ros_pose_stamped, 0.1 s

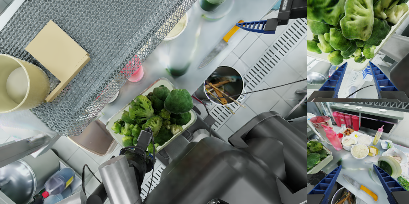R 234 -509 289, 70 40 -59, 49 -87 0, 102. L 140 80 138, -12 -1 -99, -91 -40 11, 68. Camera 255 -118 752, -2 1 -100, -74 -67 1
right_pose: {position: {x: 0.2341, y: -0.5092, z: 0.2888}, orientation: {x: -0.862, y: -0.228, z: -0.439, w: 0.116}}
right_gripper: {position: 0.1022}
left_pose: {position: {x: 0.1404, y: 0.0803, z: 0.1377}, orientation: {x: 0.836, y: -0.546, z: -0.047, w: 0.034}}
left_gripper: {position: 0.0681}

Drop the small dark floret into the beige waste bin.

left_pose: {position: {x: 0.1378, y: 0.0796, z: 0.1238}, orientation: {x: 0.836, y: -0.545, z: -0.047, w: 0.033}}
left_gripper: {position: 0.0557}
